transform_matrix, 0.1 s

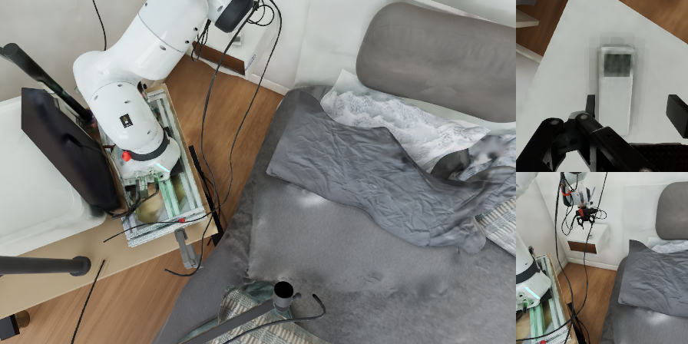R 433 481 230, -1 0 -100, -94 33 1, 69. Camera 167 -456 1215, 11 28 -95, 93 -37 0
matrix: -0.331 -0.944 -0.006 0.433 -0.944 0.331 0.002 0.481 0.000 0.006 -1.000 0.230; gripper: 0.069

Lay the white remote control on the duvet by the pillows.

matrix: -0.331 -0.944 -0.001 0.443 -0.944 0.331 -0.002 0.493 0.002 0.000 -1.000 0.197
